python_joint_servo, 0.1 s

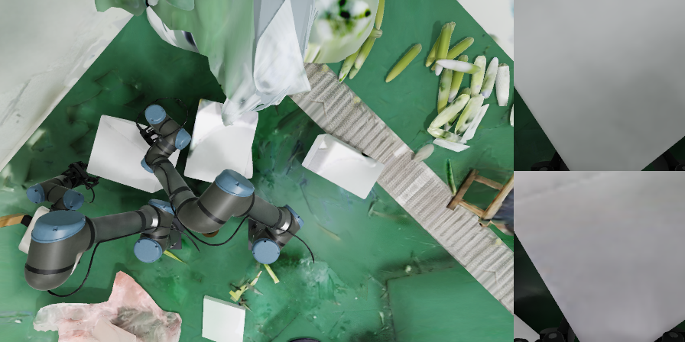R joints -41 -134 -86 -55 109 -79, 472 237 226, -31 19 -93, 77 62 -13, 60. L joints -16 -111 -126 -40 75 129, 311 607 222, 22 -23 -95, -81 -59 -4, 71. Camera 452 -213 1565, -10 0 -99, 1 -100 0
right.servo_j([-0.709, -2.332, -1.498, -0.963, 1.909, -1.379])
right.gripper.move(0.060)
left.servo_j([-0.272, -1.944, -2.200, -0.704, 1.305, 2.255])
left.gripper.move(0.071)

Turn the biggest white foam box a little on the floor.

right.servo_j([-0.706, -2.336, -1.489, -0.968, 1.914, -1.397])
right.gripper.move(0.050)
left.servo_j([-0.274, -1.941, -2.211, -0.695, 1.304, 2.247])
left.gripper.move(0.062)
